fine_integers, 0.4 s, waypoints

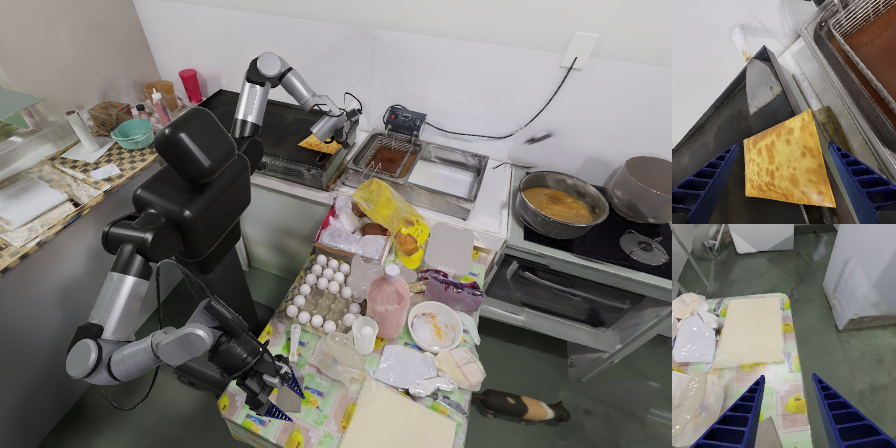R 486 -376 251, 79 -7 -61, -9 -100 0, 51. L 185 636 312, -14 79 -60, 75 -31 -59, 98. Camera 661 -565 1108, -26 64 -72, 93 38 0
48597,-37566,25147,27815,-1240,13590,5129,18512,63622,31212,-19912,-9978,-3182,9843

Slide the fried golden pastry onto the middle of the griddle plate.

48592,-37553,25136,27805,-1237,13590,5042,17868,63465,31246,-19838,-9773,-3139,9958
